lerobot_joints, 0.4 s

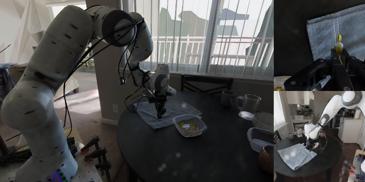R joints -11 38 18 -111 -20 146 41, 607 72 55, -2 -2 -100, 35 94 -2, 13. Camera 35 -514 601, 51 75 -41, 82 -57 -1
{"j1.pos": -10.9, "j2.pos": 38.4, "j3.pos": 17.9, "j4.pos": -111.1, "j5.pos": -19.8, "j6.pos": 145.9, "j7.pos": 41.1, "grip.pos": 15}

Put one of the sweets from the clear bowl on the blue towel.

{"j1.pos": -12.7, "j2.pos": 42.1, "j3.pos": 19.5, "j4.pos": -109.6, "j5.pos": -22.2, "j6.pos": 147.9, "j7.pos": 30.5, "grip.pos": 0}
